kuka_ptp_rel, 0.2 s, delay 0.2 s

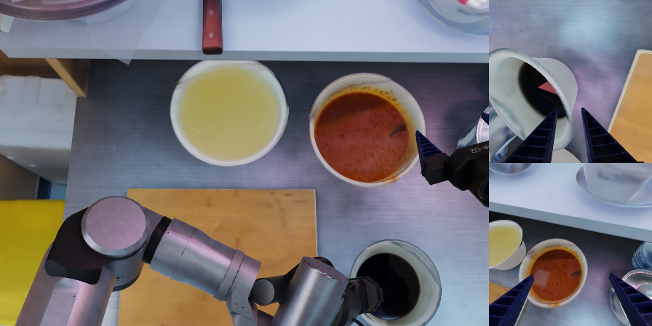R joints -18 -46 -27 -132 -60 90 -83, 440 -307 303, 78 24 -58, 29 -96 0, 103. L joints -81 11 -83 -104 -131 -64 -36, 205 -204 73, 6 -44 -90, -11 89 -44, 35. Camera 195 -4 973, 26 1 -97, 2 -100 0

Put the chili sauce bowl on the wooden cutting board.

R: PTP_REL {A1 6.11, A2 1.15, A3 -0.38, A4 0.37, A5 -1.23, A6 -8.83, A7 -19.97}
R: GRIP(89.6)
L: PTP_REL {A1 -1.61, A2 2.60, A3 2.27, A4 -4.30, A5 2.24, A6 -2.33, A7 -0.77}
L: GRIP(36.1)
